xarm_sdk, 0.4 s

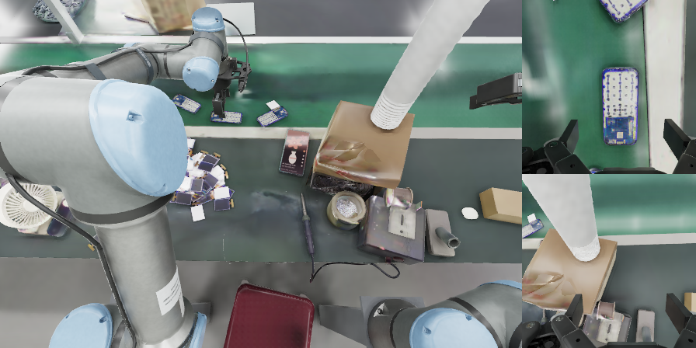R 373 -389 409, 46 -2 -89, -1 -100 1, 87. L 666 145 56, 0 0 -100, -100 10 0, 88. Camera 72 7 750, 44 1 -90, 1 -100 -1
right.set_servo_cartesian([373.4, -389.3, 409.1, 179.2, -27.3, -0.4])
right.set_gripper_position(847)
left.set_servo_cartesian([666.4, 145.3, 55.9, 180.0, -0.1, -95.6])
left.set_gripper_position(850)

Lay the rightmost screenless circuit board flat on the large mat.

left.set_servo_cartesian([665.1, 145.7, 33.5, 180.0, -0.1, -95.6])
left.set_gripper_position(623)
